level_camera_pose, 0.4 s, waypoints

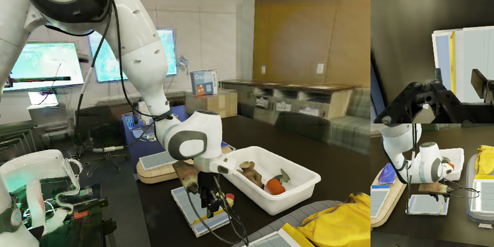R 44 473 513, -4 100 -2, -31 0 95, 45. Camera 546, -2 29 96, 100 7 0
R511618378496600498469500595045

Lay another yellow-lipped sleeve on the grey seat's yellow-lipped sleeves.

R514625379500600500463500593046
